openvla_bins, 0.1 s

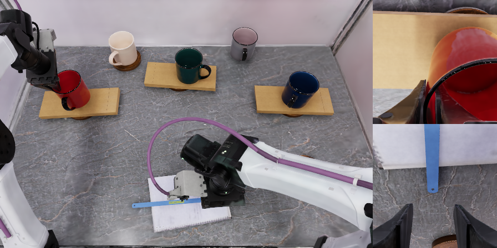R 117 178 657, 1 50 87, -8 -86 50, 37. L -391 -113 767, -4 11 99, 100 -8 5, 6. Camera 718, -1 -49 -87

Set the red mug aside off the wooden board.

128 128 128 128 128 128 108 129 128 126 127 129 128 0
